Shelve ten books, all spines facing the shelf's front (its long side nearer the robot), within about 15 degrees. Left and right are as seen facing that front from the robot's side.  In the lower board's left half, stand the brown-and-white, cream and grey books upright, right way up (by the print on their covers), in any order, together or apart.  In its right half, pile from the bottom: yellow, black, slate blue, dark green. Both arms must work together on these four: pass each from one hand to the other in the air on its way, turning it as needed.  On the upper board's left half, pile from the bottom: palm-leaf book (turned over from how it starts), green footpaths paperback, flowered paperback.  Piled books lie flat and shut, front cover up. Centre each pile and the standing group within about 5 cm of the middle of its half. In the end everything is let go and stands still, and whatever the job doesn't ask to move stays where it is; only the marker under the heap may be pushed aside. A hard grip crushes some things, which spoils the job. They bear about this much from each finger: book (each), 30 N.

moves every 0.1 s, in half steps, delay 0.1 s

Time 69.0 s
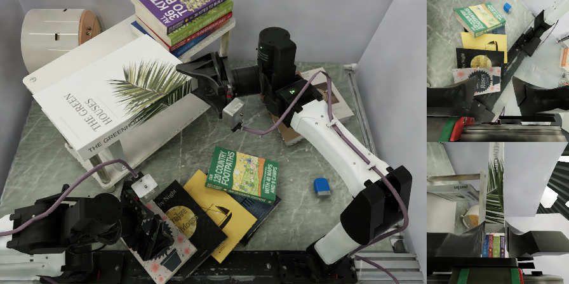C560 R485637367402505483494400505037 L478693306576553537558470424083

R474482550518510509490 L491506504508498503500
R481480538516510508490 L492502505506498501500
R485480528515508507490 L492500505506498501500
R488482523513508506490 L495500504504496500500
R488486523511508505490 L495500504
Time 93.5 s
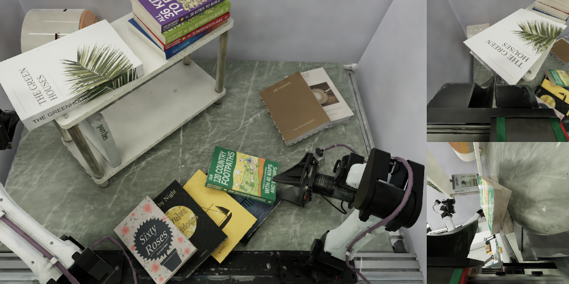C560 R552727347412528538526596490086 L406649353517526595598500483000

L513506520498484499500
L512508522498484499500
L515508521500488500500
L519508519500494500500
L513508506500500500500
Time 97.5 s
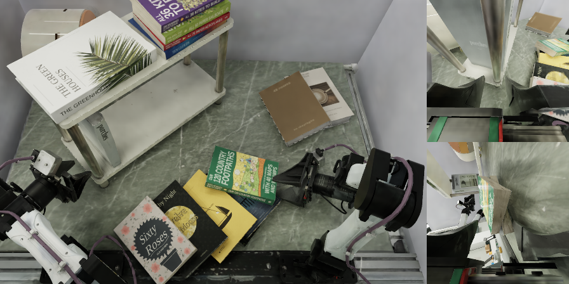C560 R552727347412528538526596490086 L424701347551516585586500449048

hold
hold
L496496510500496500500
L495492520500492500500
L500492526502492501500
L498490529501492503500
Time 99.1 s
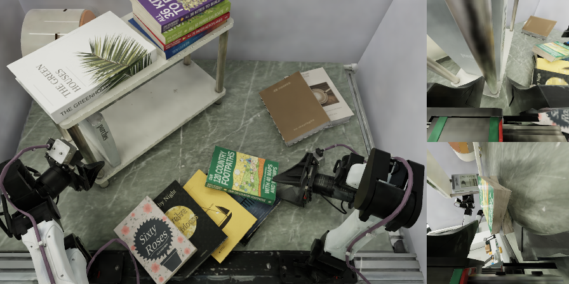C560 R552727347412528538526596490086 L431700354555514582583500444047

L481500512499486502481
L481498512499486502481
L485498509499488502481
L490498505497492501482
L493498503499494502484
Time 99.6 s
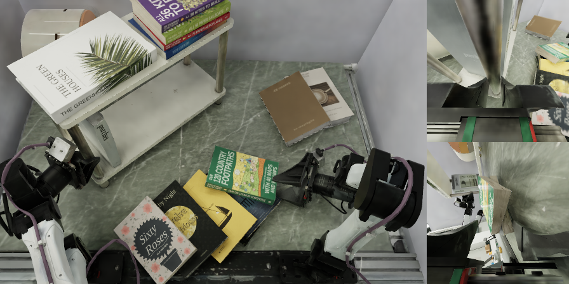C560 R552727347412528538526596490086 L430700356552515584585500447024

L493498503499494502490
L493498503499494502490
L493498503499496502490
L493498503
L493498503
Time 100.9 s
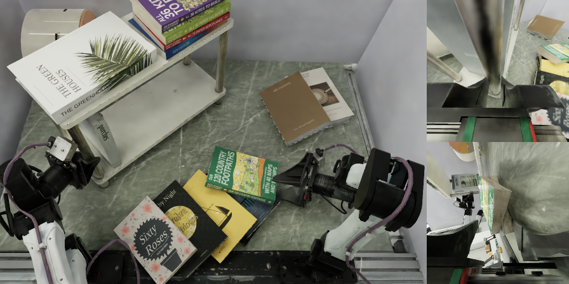C560 R552727347412528538526596490086 L431700355549516586587500450024

L518506486
L521504485
L524504484
L520504487
L521502489500506496490
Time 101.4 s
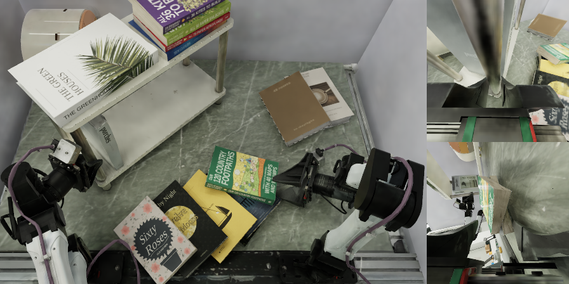C560 R552727347412528538526596490086 L432700354547517587588500452024

L521500489502508497490
L519498493504508498490
L518498494504508498490
L515498495504510498490
L515498495504510498490
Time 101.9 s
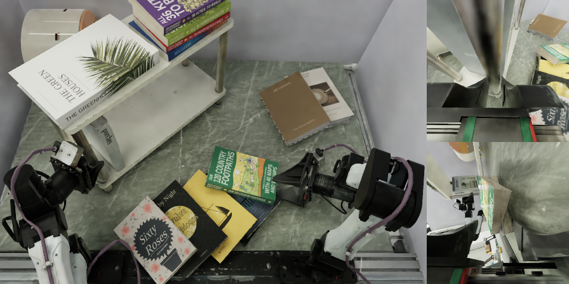C560 R552727347412528538526596490086 L433700353546517587588500453024

L515498495504510498490
L515498495504510498490
L515498495504510498490
L515498495504510498490
L514498497503508499490
L512498496503508499490
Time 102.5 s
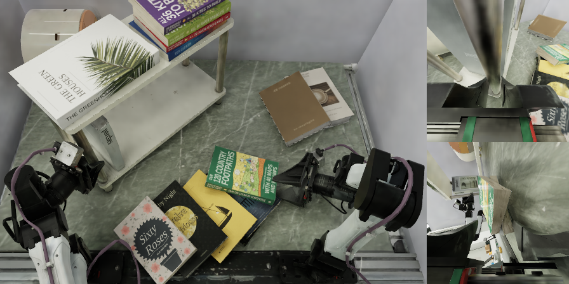C560 R552727347412528538526596490086 L433700353546516587588500453024

L512498496503508499490
L512498496503508499490
L512498496500508500490
L510498495500508500490
L509498496500506500490
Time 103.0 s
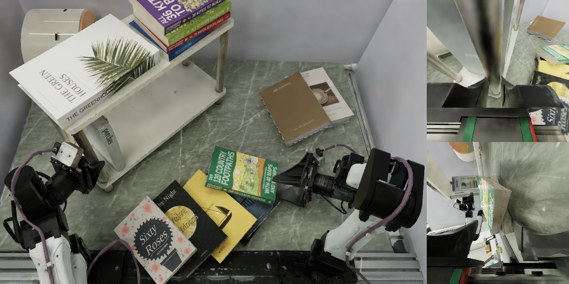C560 R552727347412528538526596489086 L434700353547516587588500453024

L509498496500506500490
L509498496500506500490
L509498496500506500490
L509498496500506500490
L509498496500506500490
L507498497
L504498498
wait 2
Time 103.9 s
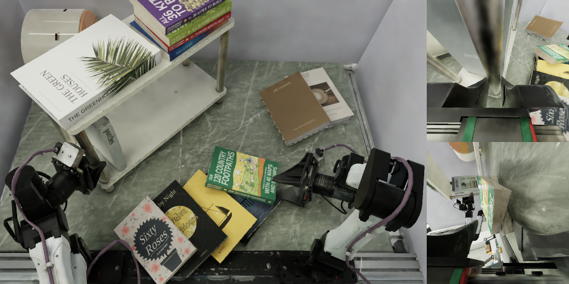C560 R552727347412528538526596489086 L434700352548515586587500451024

hold
R499500509499504502500 L501498498500502500527
R499500516499506502500 L500498500500500500527
R495500520499508502500 L498500499500500500522
R492498528502506501500 L480506506496486502500
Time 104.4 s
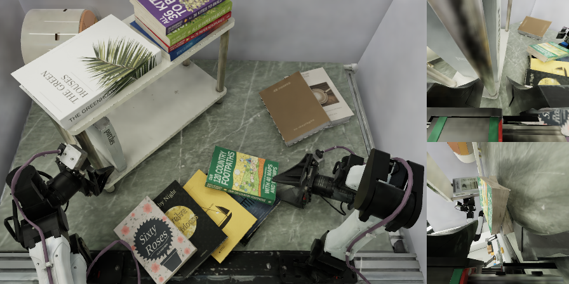C560 R552727347412528539525596486086 L438700351556514582582500443049

R486496527504504500500 L478508501494486501500
R482496529506502499500 L476508492496488500500
R479496527507500497500 L473508486494488499500
R480496528507500497500 L472508480494488499500
R480494528508502498500 L473510479494488499500
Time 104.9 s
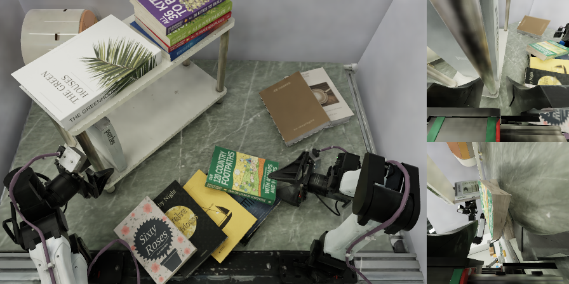C560 R548727349413528540523596485086 L437699349557513581582501442050

R480496528507502497500 L473510479493488500500
R478496524507502497500 L474512477493488500500
R475496522 L474514477493488500500
R482492510494500501492 L474518477490486496500
R488486500484500507492 L474520477487484494500
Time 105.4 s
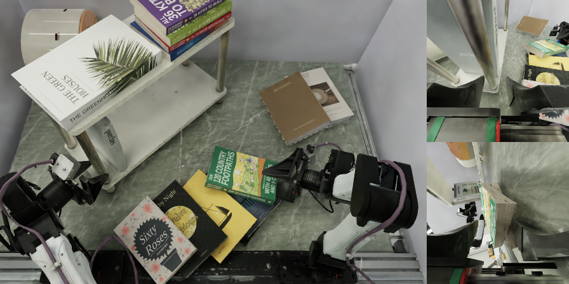C560 R545727352413528541524596486085 L435699345558512581581503442050

R498468503483500508481 L482510477484482495511
R504450509485502509484 L490500475483482497511
R505442515489502510481 L495492478486482503517
R504442517492502509481 L492490483490480508510
R503448518495500508481 L485504490489480507507
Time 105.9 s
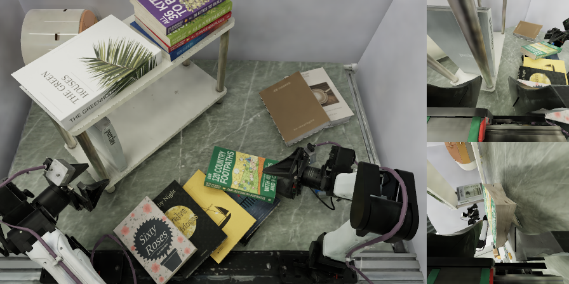C560 R545723352414530541522595477054 L437693340558510581581501442069

R503454518497500508481 L479514496487480506500
R502458520500500507485 L476522501485480502500
R501464517503500507490 L475526503485480502500
R501464517506498506481 L472526504485480502500
R500462519510498504481 L472526504485480502500
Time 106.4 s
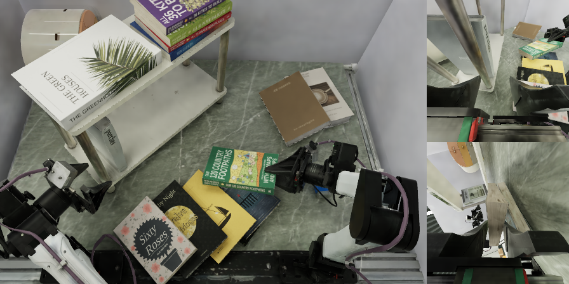C560 R545719353414530541519594471032 L438692339558510581581502442069

R501458522515496502481 L474524505486482503500
R501464522514498500481 L478522505487486506500
R500470519514496500490 L481520504489488507500
R499476516512496500490 L483516504490490505500
R499478516512496500490 L489512503493492503500
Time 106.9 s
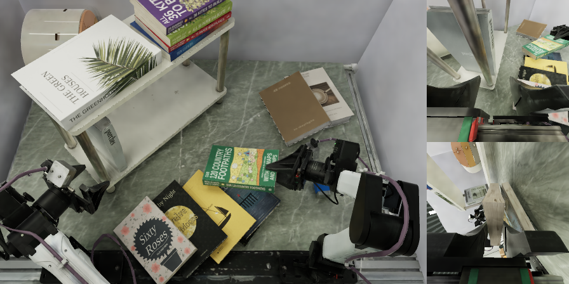C560 R545716354414529542518594472029 L435694339553513584585501447069

R499478516512496500490 L492508502494496501500
R499478516512496500490 L496502502
R500480514512496500490
R498484511509498501490
R498490503506498501490 L502496501
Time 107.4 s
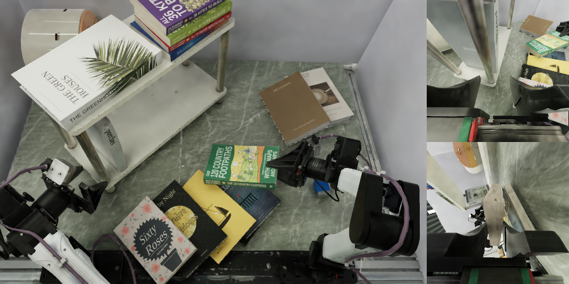C560 R546715356414528542519595474028 L434696339550517585586499450069

R497492501 L500496500
R498492499 L500496500
R498494499 L502496501
R498494499 L503496499
R497494498 L503496499
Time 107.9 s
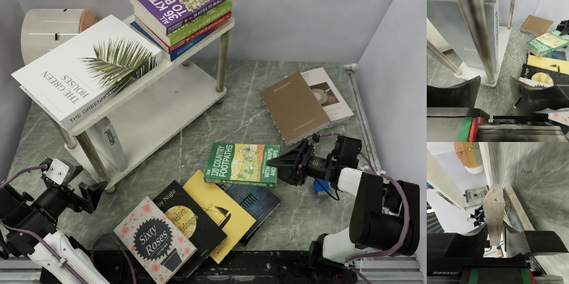C560 R546715356414528543519595476028 L434696340550517585586499449069

R498494496
R498494496 L504498498
R498496496 L504498498
R498496496 L506500499
R498498496 L503498499
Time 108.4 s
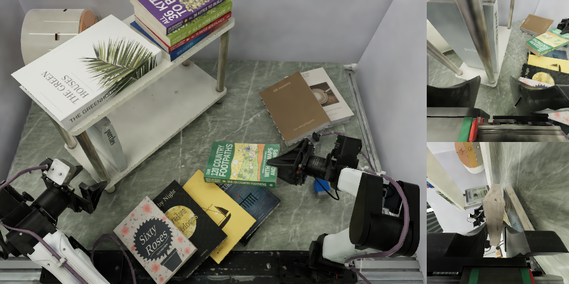C560 R546714356414528543519595477028 L434695340550517585586501449069

R498498496
R498498496
hold
hold
hold
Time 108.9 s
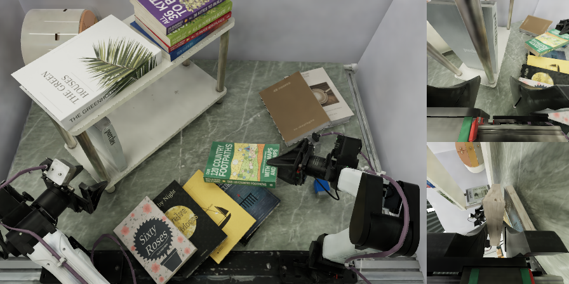C560 R545714356414527543518595477028 L434695339551516585586500448069

hold
hold
R501494494497500501490 L498488492498496515500
R503486492494498501490 L496474483496494533500
R504478486493498500490 L498452477499494547500
R507472485493498500490 L498448473501496555500
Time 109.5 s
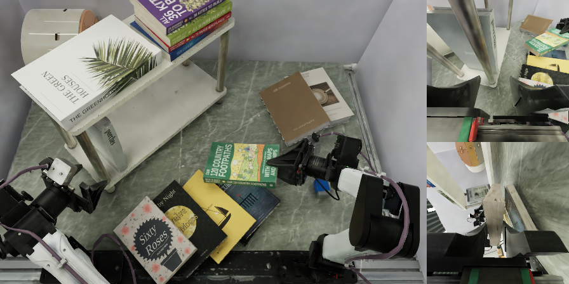C560 R545712355413527541518595475028 L434689338548519586586510449069

R510460495494500501490 L511450471504504554500
R514452504495502504490 L521450471508512552500
R506446520492502505490 L527454472508520547495
R494442532491502506490 L523456474511520547495
R478444538487500509490 L522460480510524544495
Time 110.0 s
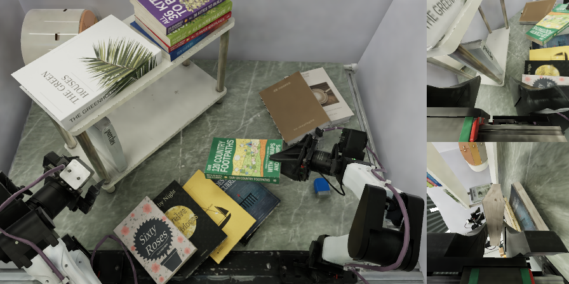C560 R546704357413527542517595474028 L440675333551525582573538443065

R467448541484498511490 L519464488510526541500
R461452544484500511490 L506462506514520542500
R463456552484502511490 L488456528519510545500
R462462557482504510490 L485450547526506542500
R464466562482506510490 L491442560530506540500
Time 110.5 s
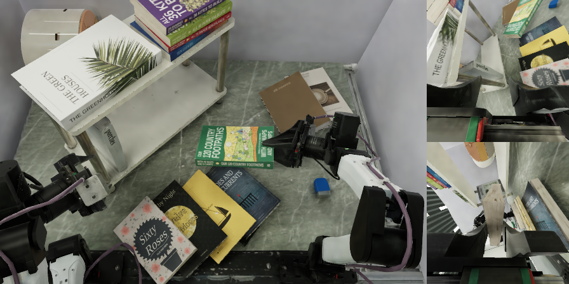C560 R538695361409522534510594467028 L448668330566532568544557431064

R464468562483508508490 L506442574531504533500
R466468562486510508490 L519442583533504530500
R476476558489512503490 L515448578532498525500
R477478559492514502490 L521450579532494520500
R479480560493514500490 L532452577533494516500
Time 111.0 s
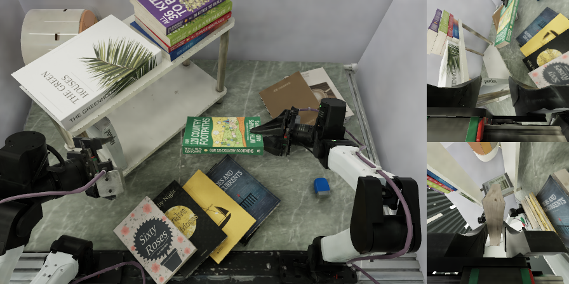C560 R530689365406518528505591458028 L455664337572537559523567430064

R476482561493514500490 L553452571534502517500
R484488556496516500490 L538456559530498512500
R484488556496518500490 L537454561531492510500
R483486558496518500490 L546452559534494507500
R476482561494516501490 L563452558535498508500
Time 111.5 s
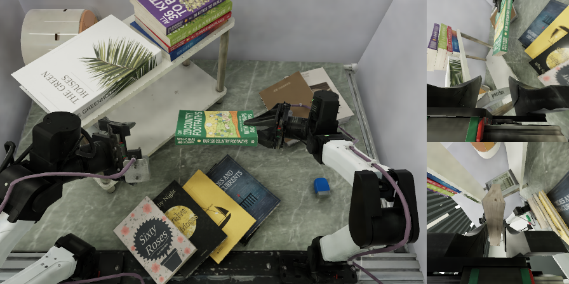C560 R526685367404515525502588453028 L466663345573541555510573432064

R483484558498516499490 L547454553530496505500
R483482558499518502490 L546456555531492503500
R483478558499520502490 L550454552532494501500
R479476560498520503490 L562450548535496501500
R483480558499520502490 L553448543532496498500
